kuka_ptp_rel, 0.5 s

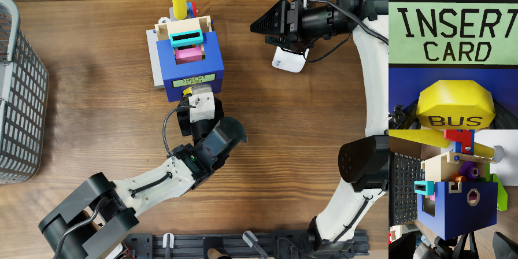R joints 0 116 123 -77 -53 9, 435 -113 299, 20 80 -56, 12 -59 -80, 69. L joints -52 96 45 17 -56 -31, 354 33 158, 94 15 -32, 16 -99 2, 56. Camera 44 41 903, 29 0 -96, -2 -100 0

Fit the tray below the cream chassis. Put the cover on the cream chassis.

R: GRIP(69.6)
L: PTP_REL {A1 1.02, A2 0.68, A3 0.51, A4 0.98, A5 0.86, A6 0.99}
L: GRIP(15.3)
